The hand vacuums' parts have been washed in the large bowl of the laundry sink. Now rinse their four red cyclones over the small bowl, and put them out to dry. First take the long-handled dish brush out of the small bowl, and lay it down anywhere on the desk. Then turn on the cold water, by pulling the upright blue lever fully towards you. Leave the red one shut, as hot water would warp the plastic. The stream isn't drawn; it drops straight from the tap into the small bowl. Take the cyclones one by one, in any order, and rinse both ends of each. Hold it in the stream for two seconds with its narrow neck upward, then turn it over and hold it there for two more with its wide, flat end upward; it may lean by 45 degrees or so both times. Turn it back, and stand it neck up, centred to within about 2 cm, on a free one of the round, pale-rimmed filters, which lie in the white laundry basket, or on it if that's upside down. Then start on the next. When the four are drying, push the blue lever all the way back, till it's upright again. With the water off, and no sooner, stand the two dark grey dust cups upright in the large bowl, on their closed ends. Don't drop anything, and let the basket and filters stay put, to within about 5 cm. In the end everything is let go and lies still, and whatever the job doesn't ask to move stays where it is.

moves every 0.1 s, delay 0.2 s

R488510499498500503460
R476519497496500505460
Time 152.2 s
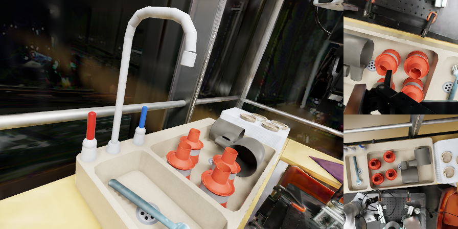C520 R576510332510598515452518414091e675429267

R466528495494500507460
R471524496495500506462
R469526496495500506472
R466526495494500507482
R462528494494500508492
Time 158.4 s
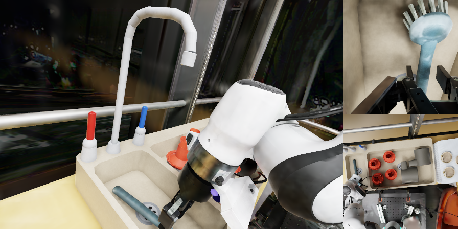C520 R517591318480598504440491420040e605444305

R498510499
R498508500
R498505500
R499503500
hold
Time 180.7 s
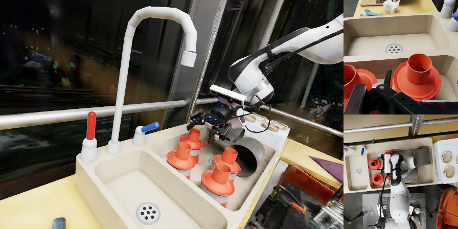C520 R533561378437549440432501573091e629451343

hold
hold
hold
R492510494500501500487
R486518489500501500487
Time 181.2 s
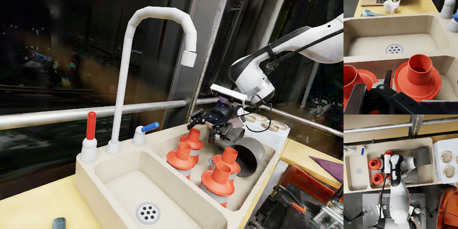C520 R533561377437549440432501573091e629451343

R484519489501501500490
R480522488
R479523489
R480522491
R483519494
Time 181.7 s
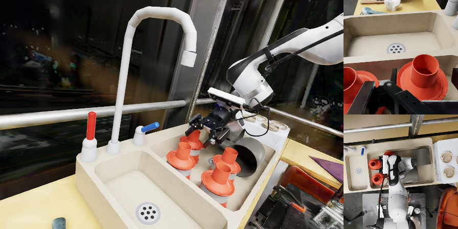C520 R531565374438551441432502573078e628451342

R484517496
R485515498
R485514498
R485513498
R484513498
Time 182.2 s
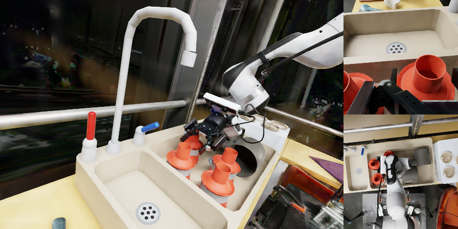C520 R528569370438551441432502573078e625453343

R486512499
R486511500
R486511500
R487509501
R487508502
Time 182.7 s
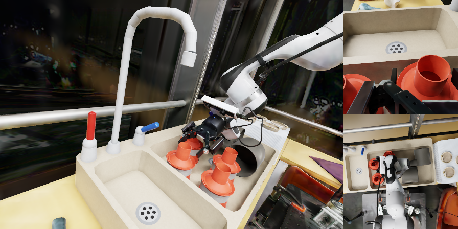C520 R527572369438551441432502573078e624454343

R488507502
R488507503
R488507503500501503460
R488507503500501503460
R489506503500500502460
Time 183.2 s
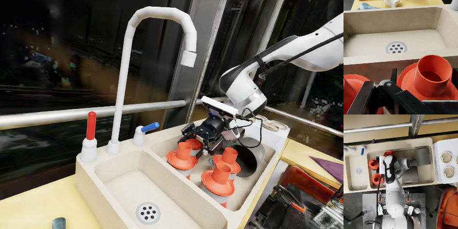C520 R526572368438551441432502573076e624455344

R492504503500500501460
R495502503500500501460
R498501502500500500460
R500501501500500500460
R501501500500500500460
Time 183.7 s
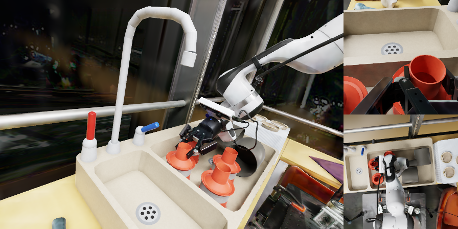C520 R523574369436549441432500573047e623456345

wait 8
R503476503
R505452506
R508428508499498500490
R511408507498496499490
R513423503498497498490
R516426497497491497490
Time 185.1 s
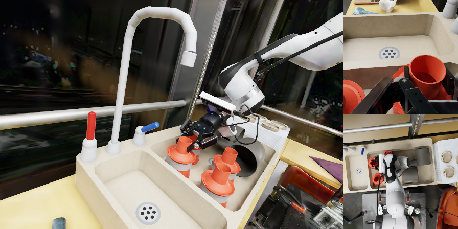C520 R523563372435548441431498573047e625454343

R519430489495484496490
R511443475493480497490
R501455467493480498490
R495469464493482498490
R488482459494484498490
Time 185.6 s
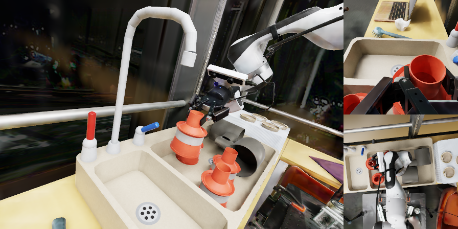C520 R526541369446545429420499560047e628448339

R483490458494486499490
R480495457494488499490
R485495466495490499490
R485495467495491499490
R484494466495491500490
